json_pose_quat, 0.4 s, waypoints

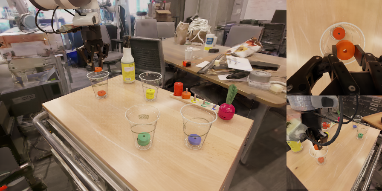R 562 262 140, 0 1 -100, 100 -2 0, 36. Camera 216 -332 355, 64 61 -47, 68 -73 -2
{"arm": {"position": [0.562, 0.262, 0.140], "rotation": [0.002, -0.716, -0.698, -0.004], "gripper": 0.036}}

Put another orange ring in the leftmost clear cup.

{"arm": {"position": [0.562, 0.262, 0.102], "rotation": [0.003, -0.715, -0.699, -0.003], "gripper": 0.026}}
